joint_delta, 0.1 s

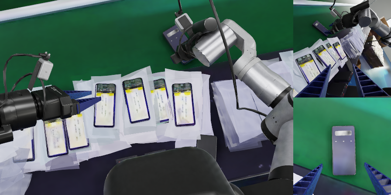R joints -48 -41 43 -69 -52 59 -81, 507 -227 49, 38 15 -91, 36 -93 0, 97. L joints -76 88 -90 -113 -8 -31 -38, 347 85 296, 16 -87 -46, -56 -47 68, 51. Camera 130 -8 1152, 21 -4 -98, -21 -98 0

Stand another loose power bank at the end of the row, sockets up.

R473565508643488441432494 L500500500500500500500499
